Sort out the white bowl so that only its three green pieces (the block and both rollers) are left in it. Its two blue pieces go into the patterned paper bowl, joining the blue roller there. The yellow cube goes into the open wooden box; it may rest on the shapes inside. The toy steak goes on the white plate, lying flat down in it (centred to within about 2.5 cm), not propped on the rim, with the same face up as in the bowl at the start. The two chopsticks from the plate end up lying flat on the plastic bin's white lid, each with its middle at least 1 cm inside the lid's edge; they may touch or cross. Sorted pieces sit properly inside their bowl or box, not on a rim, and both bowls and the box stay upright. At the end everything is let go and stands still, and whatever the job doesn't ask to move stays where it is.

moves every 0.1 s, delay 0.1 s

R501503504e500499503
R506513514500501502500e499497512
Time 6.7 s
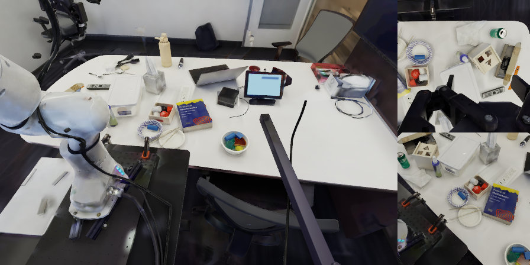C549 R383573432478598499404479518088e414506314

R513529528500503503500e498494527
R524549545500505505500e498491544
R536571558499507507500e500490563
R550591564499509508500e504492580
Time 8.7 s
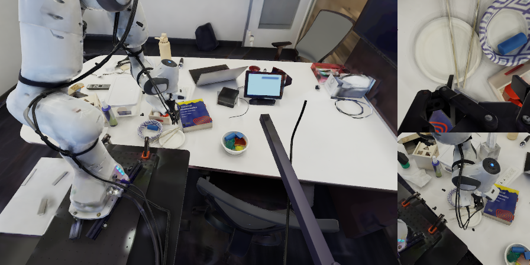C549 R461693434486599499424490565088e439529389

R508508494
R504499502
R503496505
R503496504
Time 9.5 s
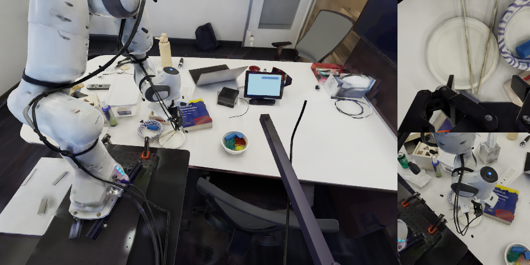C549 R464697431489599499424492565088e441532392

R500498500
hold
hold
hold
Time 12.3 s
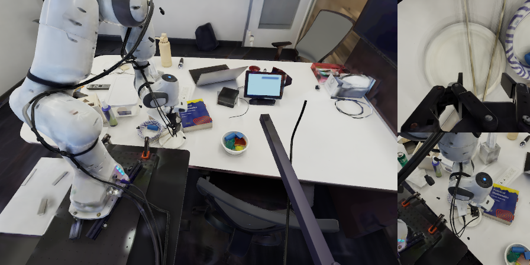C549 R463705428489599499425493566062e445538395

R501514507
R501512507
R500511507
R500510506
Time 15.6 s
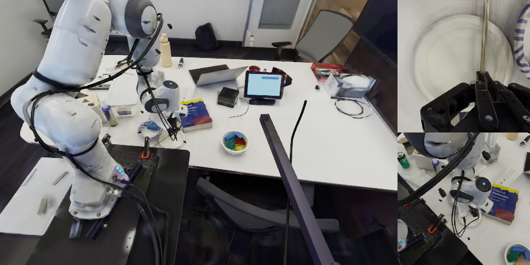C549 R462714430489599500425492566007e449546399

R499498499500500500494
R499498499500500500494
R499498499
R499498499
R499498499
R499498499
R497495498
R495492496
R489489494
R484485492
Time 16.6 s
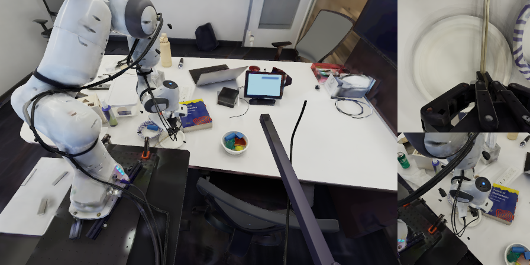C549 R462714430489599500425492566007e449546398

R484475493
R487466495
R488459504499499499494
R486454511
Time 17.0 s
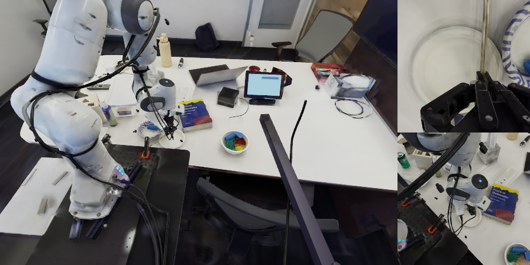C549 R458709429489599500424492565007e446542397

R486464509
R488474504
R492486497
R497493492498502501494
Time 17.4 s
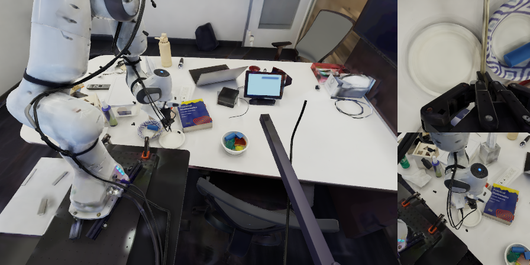C549 R455700433491600501423492563007e439535395

R499496492498502502494
R499496494498502502494
R498496497
R498495499
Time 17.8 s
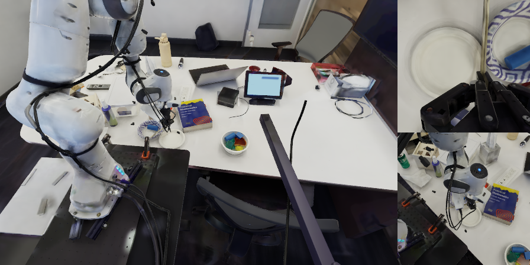C549 R455700431490599500424492564007e438534394

R498496500
R498498500
hold
hold
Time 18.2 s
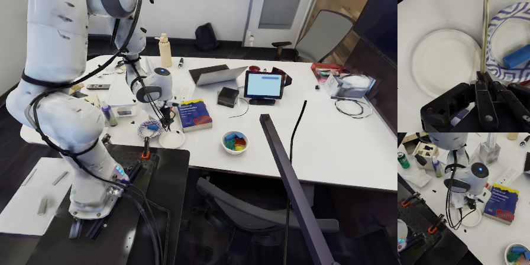C549 R455699431489599500424492565007e438533393

hold
hold
R501502500
R501502500
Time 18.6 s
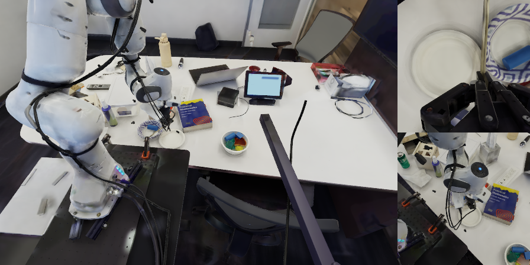C549 R454699431489599499424492565007e437532394

R501502501
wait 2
R497499505
R493497509500499499494
R486493517
R480488524500498499494
R475483531500497499494
R472479535501497499494
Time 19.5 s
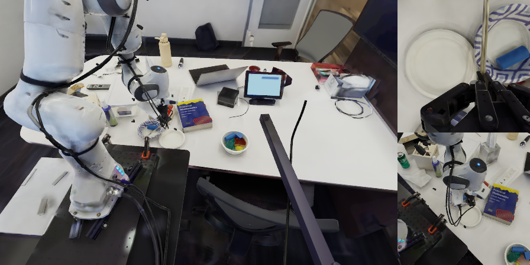C549 R451698435490600498423493563007e433532394

R470477537501497499494
R470477537500497499494
R471478535500497500494
R472479535500497500494
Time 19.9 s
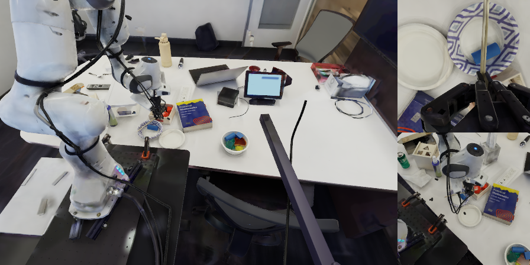C549 R441692445492600498420494560007e423529394

R472480535500497500494
R473480535500497499494
R472481536
R471482537500497499494
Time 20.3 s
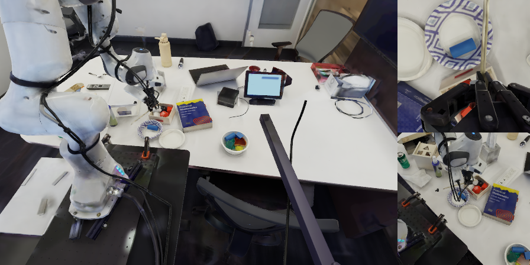C549 R432686454493600498418495557007e416528393

R470483537
R470485538500497499494
R470487538499497499494
R470489539499497499494
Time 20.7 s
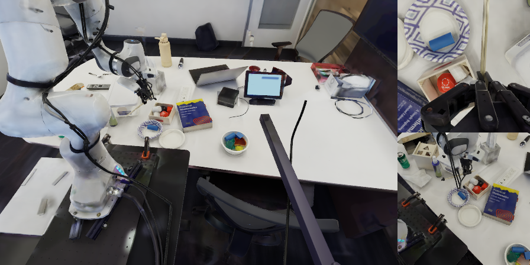C549 R423682463494600498417496555007e411527393

R470492540499497499494
R471496541499497499494
R471499541499497499494
R471502542499497498494
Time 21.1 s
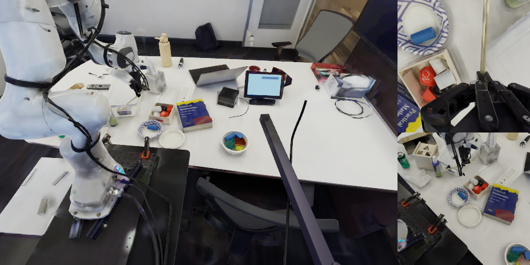C549 R412676474495600498415497552007e405528393

R470503543499496498494
R469503544499496498494
R468505545499496499494
R468506545499497499494
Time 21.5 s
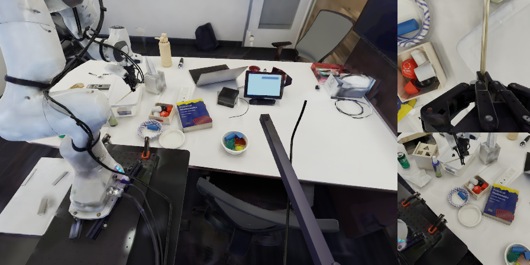C549 R403674484496600498413498549007e401532396

R469507545499497499494
R469512545499497498494
R468516545499496498494
R474522537500497499494
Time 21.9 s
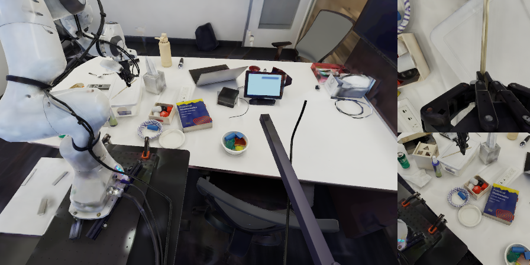C549 R393674494498600497411499546007e397539400

R480527529500497499494
R488530519
R493530513
R495526510
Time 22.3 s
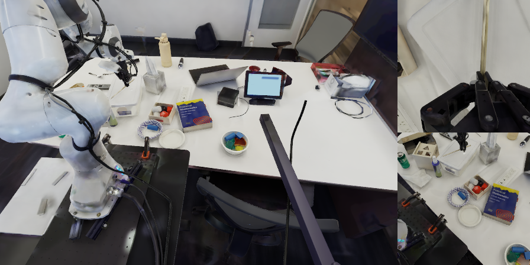C549 R388679500500600497410501544007e394546404

R495522509
R495515509
R495511509
R495508509501500502519
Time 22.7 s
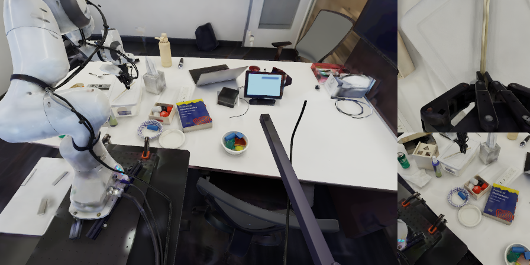C549 R388684500501600496410502544007e394550406

R495506508501500502519
R495506508501500502518
R495507507500500502509
R495507506
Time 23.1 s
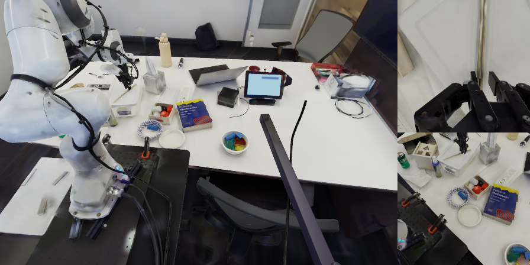C549 R388684501501600497410502543025e394551406

R497506504
R498503502
hold
R498498500
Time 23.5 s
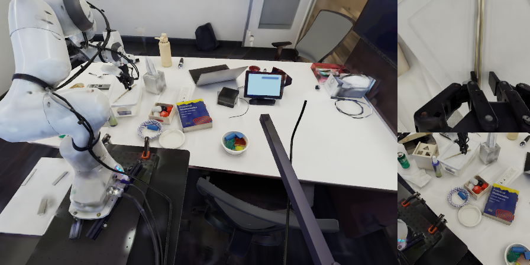C549 R388686503499600497410501544025e394553407

R498498499
R499498498
R500499497
R501491494
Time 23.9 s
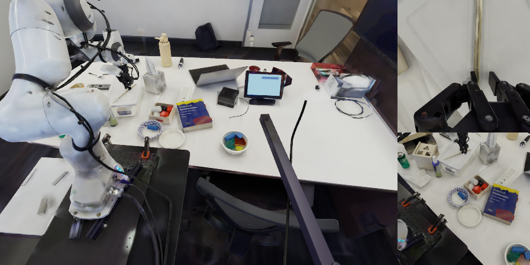C549 R387686503499600497410501544025e394553407

R501483491
R500471495500500500537
R500460498500500500537
R501465496500500500534
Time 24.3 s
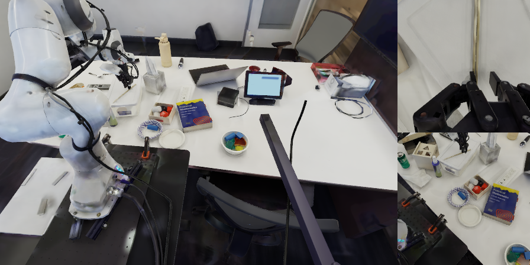C549 R387683504499600497410500544032e395552407

R503475494500500499526
R504487492500500499517
R505495490499500498509
R505498490
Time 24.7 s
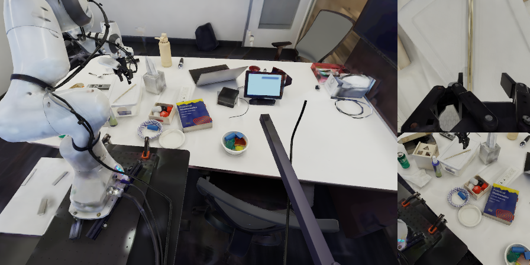C549 R386676505497600497410499544062e395548405

R504497491
R503496492
R502495494
R501496497
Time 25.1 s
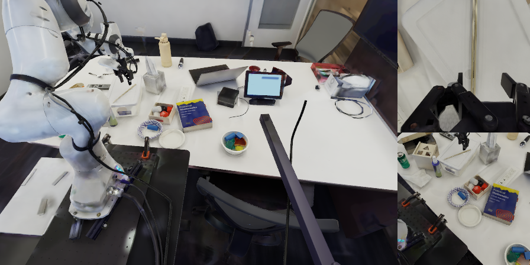C549 R387676503498600496410500544063e395547405

R501497499
hold
R501501501
R501502502
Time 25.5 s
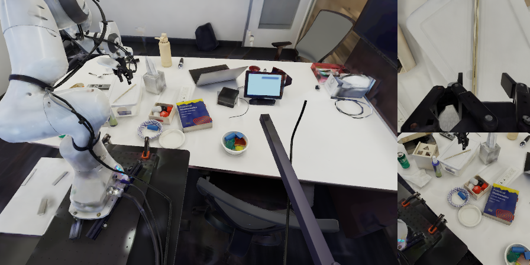C549 R387675502499600496410501544063e395546404

R500502502
R500502502
R500502503
R500502503
R500502503
R500502503
R504502503e503502502
R516504505501501501500e508502503
R534506506502502502500e518502505
R556510507503502503500e529502508
R578513506504502504500e541502509
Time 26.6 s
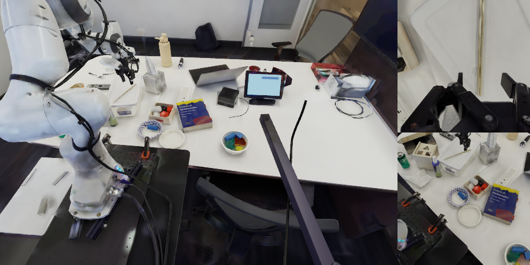C549 R392675503499600497411501546063e397546404

R596515503505502505500e552502508
R611517497506502506500e561502506
R622517490507503506500e568502502
R629517481508504506500e573502497
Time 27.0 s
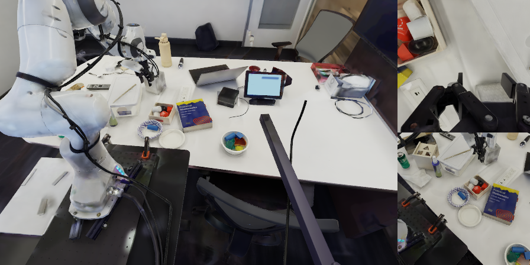C549 R424679504498600501413497550063e411546407

R634517471509504505500e576502491
R637516460510505504500e578502484
R637515448511505502500e578501476
R635514437511506501500e577501469
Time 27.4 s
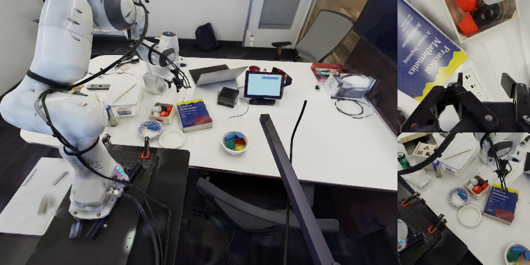C549 R469684495496600509417492555063e434547404

R589510454508503501500e553501476
R585508448508503499500e550500472
R584507441509504497500e548500467
R594508424509505496500e552500459
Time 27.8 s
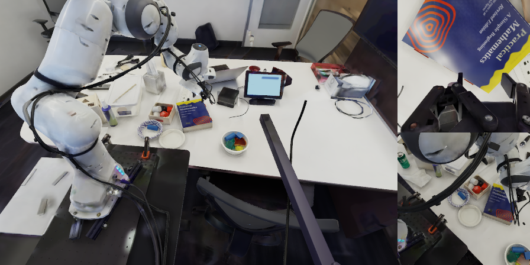C549 R505687477498599516421489560063e454547396

R600509407508506495500e555500450
R596507400507506494500e553500446
R583505403506506493500e545500446
R566504412505505493500e536499450
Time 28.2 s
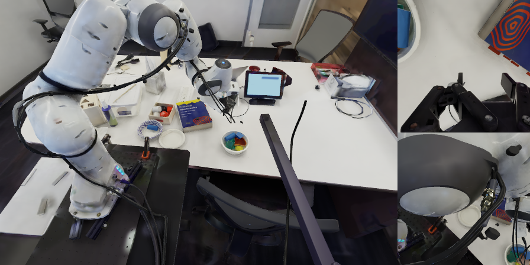C549 R537689449506598521425490565063e469547383

R550502424504504494500e527499456
R537501438504503495500e520499463
R526500454503502495500e514499472
R515500471503500496500e509499481
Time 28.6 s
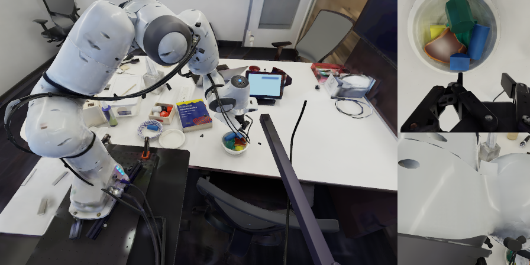C549 R556690424513596523429493570063e479547370

R506499487502499498500e504499490
R500499498
R498499503
R498499503
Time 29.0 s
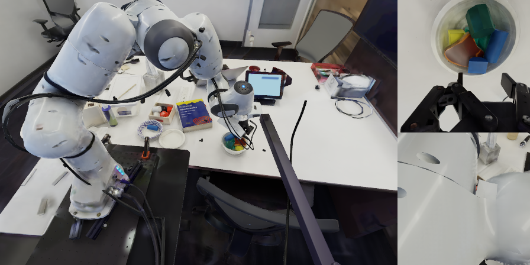C549 R559691418515596524429493570063e481547366

hold
hold
hold
hold
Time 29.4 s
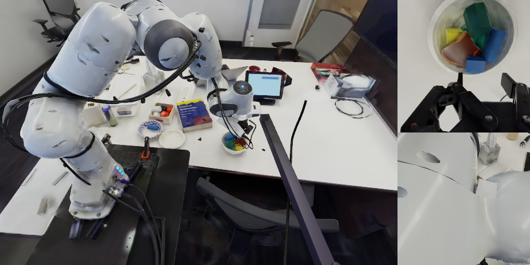C549 R558690419515596525428493570063e481547366

hold
hold
hold
hold
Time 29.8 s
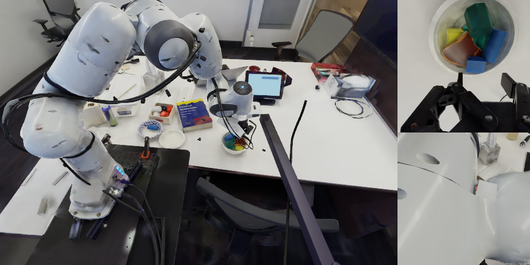C549 R558691419515596525428493569063e481547366

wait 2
R502504501500503499491
R504509501500505499491
R504510501500504500493
R504513503500505500500
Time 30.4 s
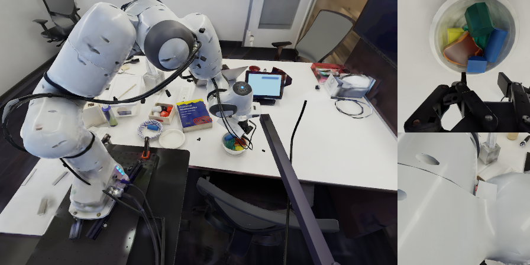C549 R559691418516595525429493570053e481547366

R506515504500505500500
R507516505500505499500
R508516506500506499500
R509517508500505499500
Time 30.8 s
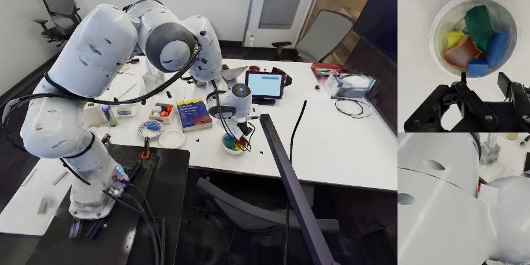C549 R558693418517595525431493572053e482549366

R510517508500504500500
R510514508500503500500
R510512506499503500500
R509509505499503500500
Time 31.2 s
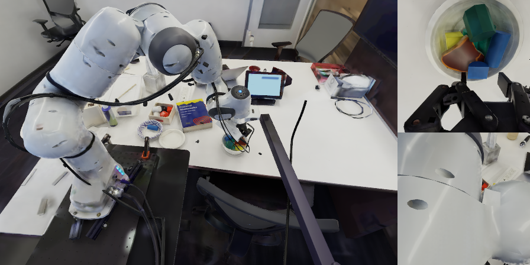C549 R559695419517595525432493573053e482551367

R508508505
R507507504
R507507504
R506507503
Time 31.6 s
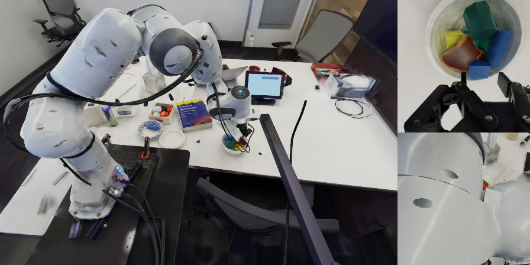C549 R560696419518595525433493574053e482552368

R504505503
R502503501
hold
hold
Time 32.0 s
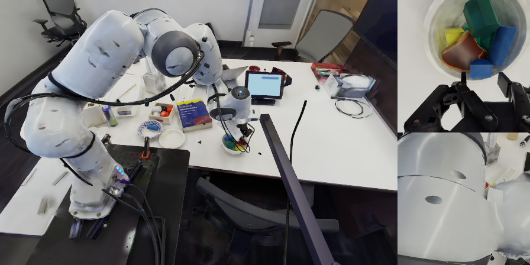C549 R561698420518595524434494575053e482554370

R499498499
R498498499
R498498499
R498498499
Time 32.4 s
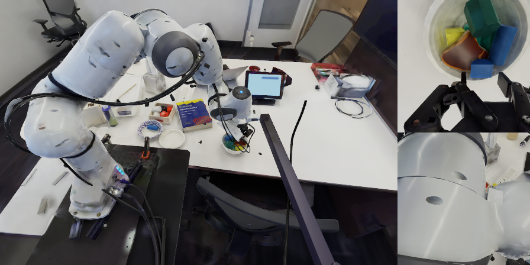C549 R561698420518596524434494575053e483554370

R498498499
R498498499
R498498499
R498498499
R499502500
R500506501
R500509502
R501512503
R502513503
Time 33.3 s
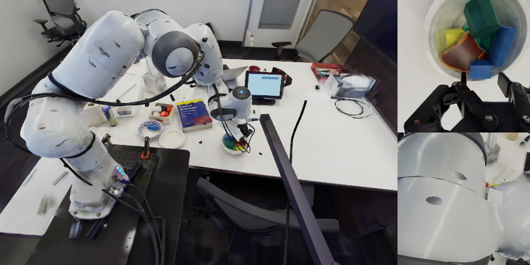C549 R561698420517596524433494574053e483554370

R503513504
R505511504
R505509504
R505507504501500499460
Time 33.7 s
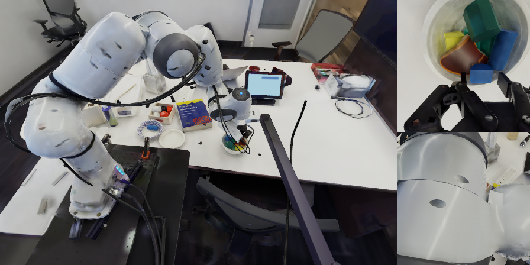C549 R560700420517596523433494574053e483555370

R505506504501500499460
R505506504501500499460
R505506504501501499460
R504506504501500499466
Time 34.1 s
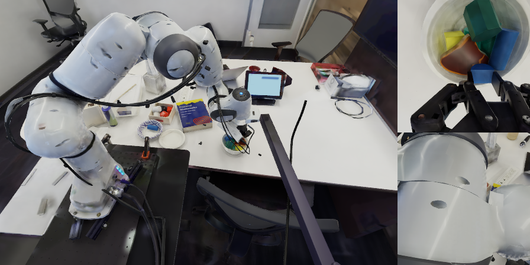C549 R561700420517596523433494574035e483556370

R503506503501500499466
R502506502501500499466
R501506501
R500506500
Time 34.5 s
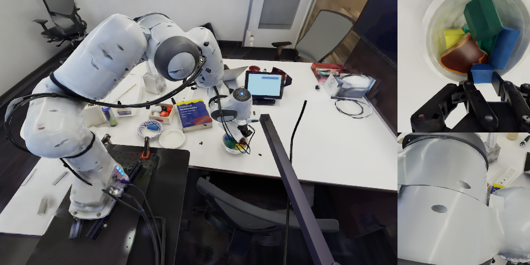C549 R562700421517595524434493575035e484556370

R500506500
R500505500
R497501497
R495497494
R494491491
R492484488
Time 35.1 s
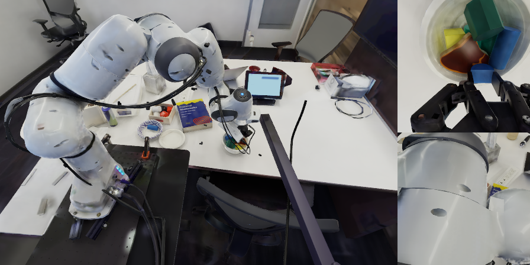C549 R562700421517595525434492575035e484556369

R494472487
R495460487
R493454491498498499490
R489454494497497499490
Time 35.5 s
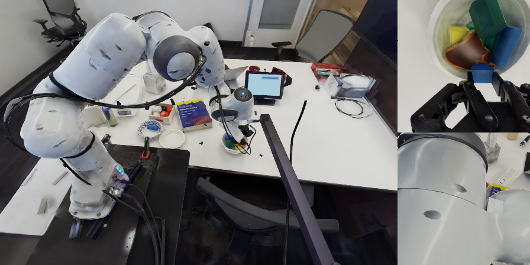C549 R563698420518595525435492575035e484555368

R486464493497497501490
R485475492497497501490
R485484491497498502490
R486488490497499501490
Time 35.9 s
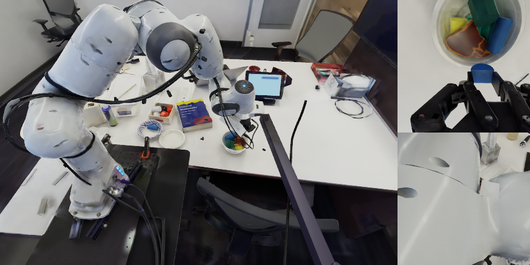C549 R563689421519595526433493574035e481549367

R488490491497499501490
R489489492497499501490
R490488494
R492489497
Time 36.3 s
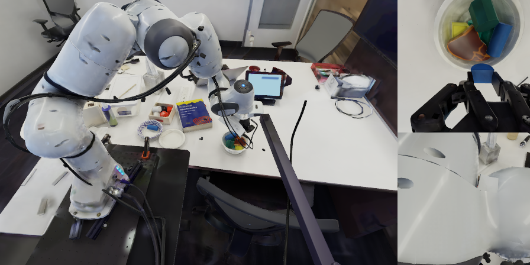C549 R562689419518595524433494574035e480547368

R495493498
R498497499
hold
R501504500
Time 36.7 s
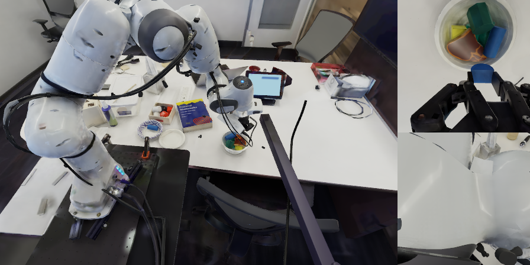C549 R560686418518596523432495573035e478544368

R502504501
R502503502
R503503502
R503503502
R503503502
R503503502
R503503502
R503502502
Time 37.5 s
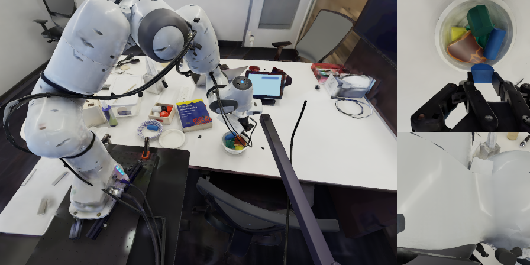C549 R559686418517596523433495574035e478544368

R504501502
R503500502
R502500502
hold
